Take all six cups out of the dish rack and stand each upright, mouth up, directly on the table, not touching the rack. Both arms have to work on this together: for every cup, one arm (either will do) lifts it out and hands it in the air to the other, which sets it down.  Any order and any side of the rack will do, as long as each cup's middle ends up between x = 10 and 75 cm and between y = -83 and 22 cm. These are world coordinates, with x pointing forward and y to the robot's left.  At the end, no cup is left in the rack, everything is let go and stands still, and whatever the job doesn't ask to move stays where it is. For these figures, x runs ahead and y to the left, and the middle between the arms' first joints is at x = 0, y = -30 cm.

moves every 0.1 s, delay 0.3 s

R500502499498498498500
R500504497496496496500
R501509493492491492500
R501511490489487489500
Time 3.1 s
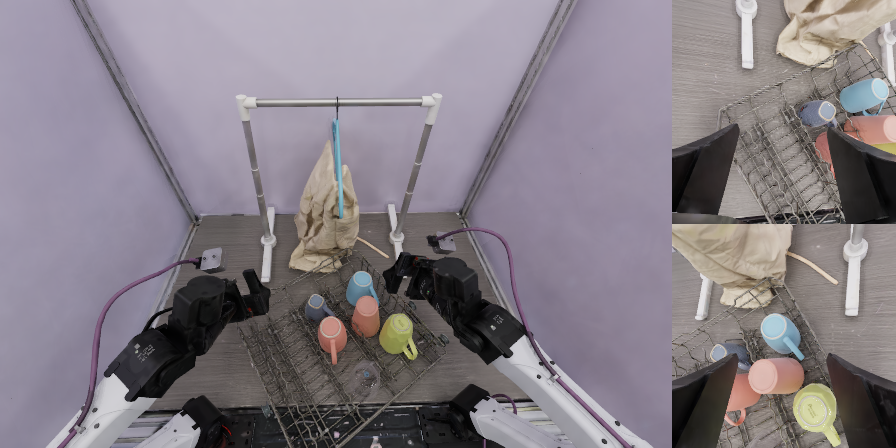C547 R541649345474541587594532513089 L449647331510546588596473503089

R503512486488484486500
R503513482487482485500
R503517478486481484500
R505520477485480484500
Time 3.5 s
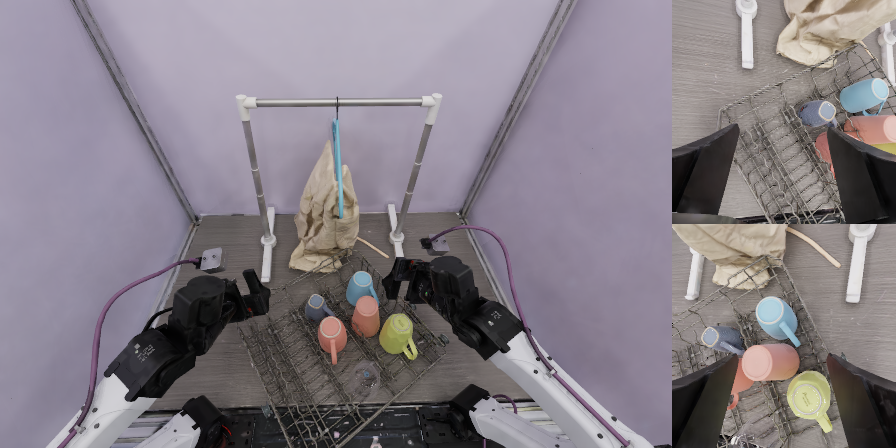C547 R541654343470553580595526518089 L449647331510546588596473503089

R506520477485480484500
R507520477486480484500
R506520477486480484500
R505520479487481485500
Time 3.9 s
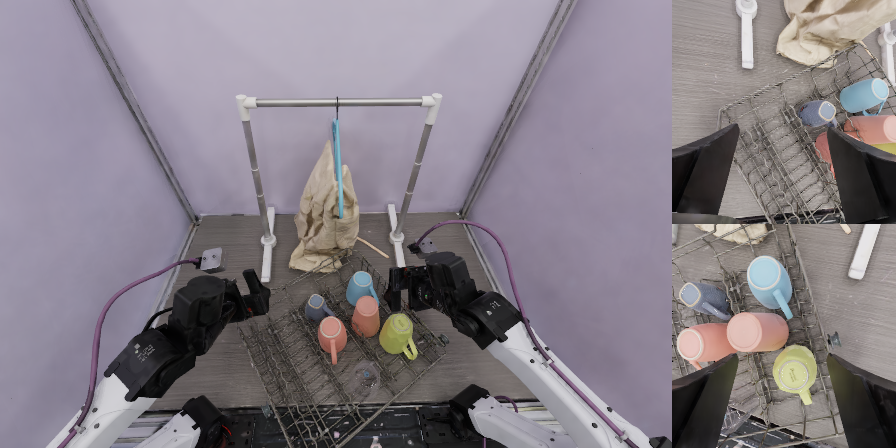C547 R542660337467567567594516530089 L449647331510546588596473503089

R504512485490485488500
R503511488492486490500
R502507492493487492500
R501507494494488492500
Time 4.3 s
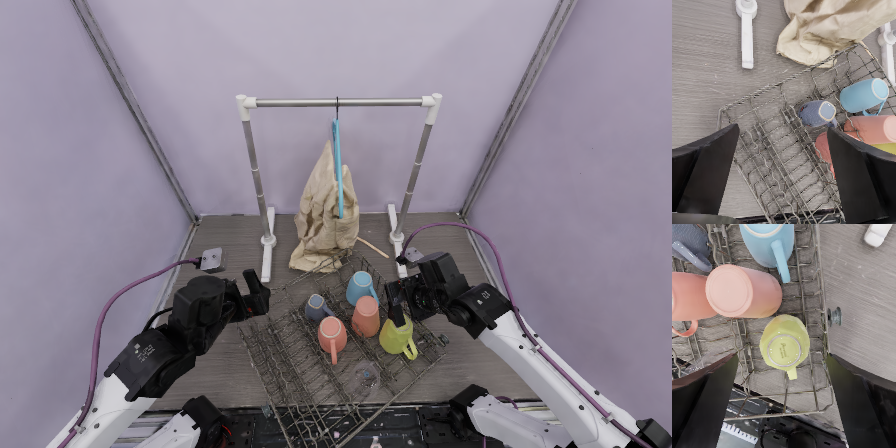C547 R544670330470582548589507545089 L449647331510546588596473503089

R500506495494489493500
R499504496496490494500
R499501497497491496500
R499501498497492496500
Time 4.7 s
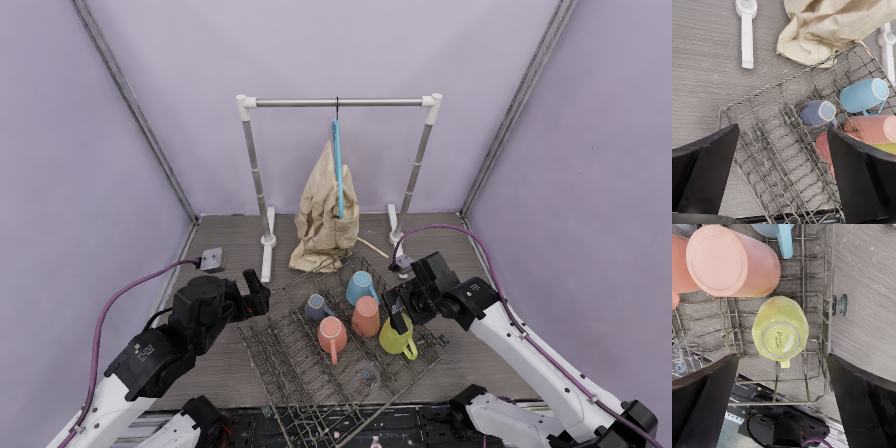C547 R545675328473588538585503552089 L449647331510546588596473503089

R499501499497493496500
R499500500498494497500
R498499500499495499500
R498496501501496500500
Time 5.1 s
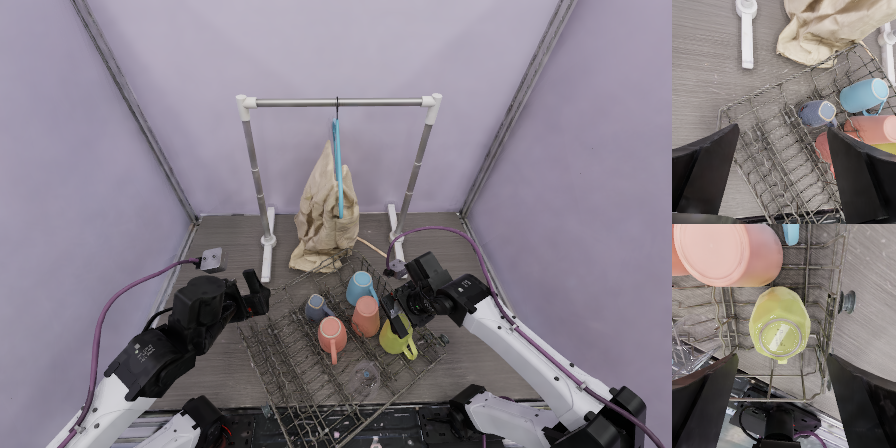C547 R546677327475591533582502557089 L449647331510546588596473503089

R498495501501497500500
R499495501
R498495501
R499495501
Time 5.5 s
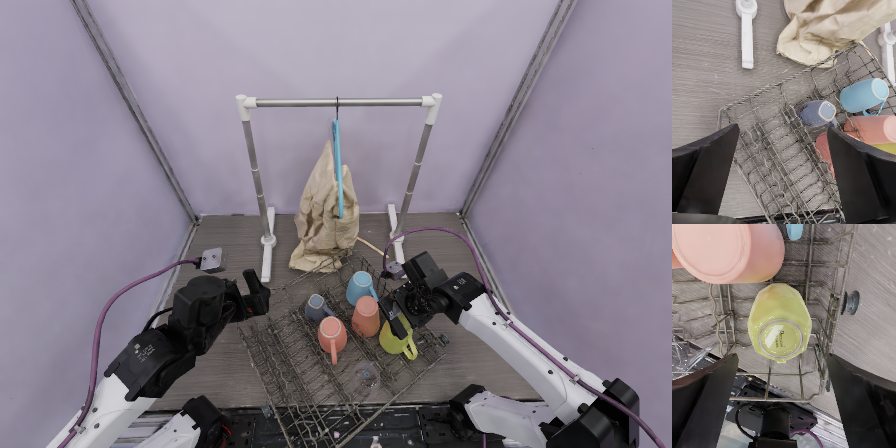C547 R546678326476592531581501559089 L449647331510546588596473503089

R499495501
R499495501
R498495501
R499496501
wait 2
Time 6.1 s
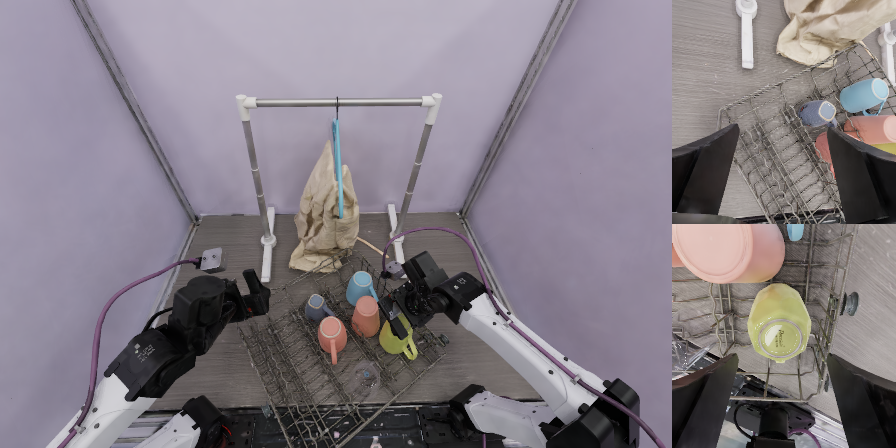C547 R546678327476592531580501560089 L449647331510546588596473503089

hold
hold
hold
hold
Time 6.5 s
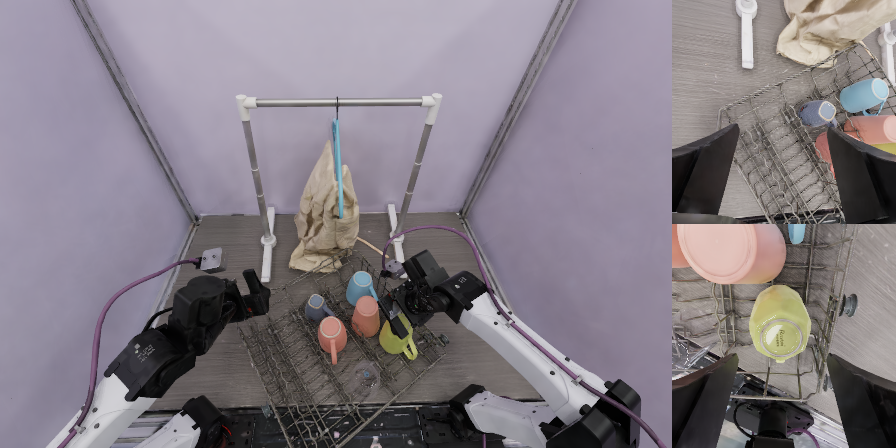C547 R545677327475592531579501561089 L449647331510546588596473503089

R498510500499500501500
R497519501
R495534502499500503500
R494547502499500503500
R494546503499501503500
R493536506501501504500
R492522508503501504500
